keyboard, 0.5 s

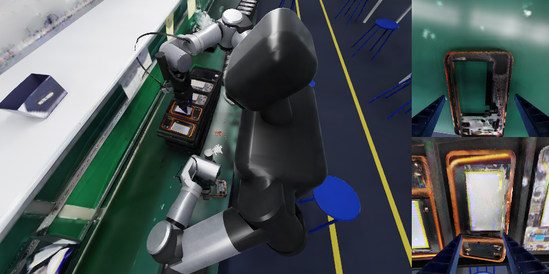R -93 623 552, 1 100 1, 32 -2 95, 56. L 2 852 209, 0 100 0, 1 0 100, 96. Camera 884, 0 86 52, 100 0 0

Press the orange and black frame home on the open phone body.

R> a11 r3 w3 q1 x1 L> f7 w1
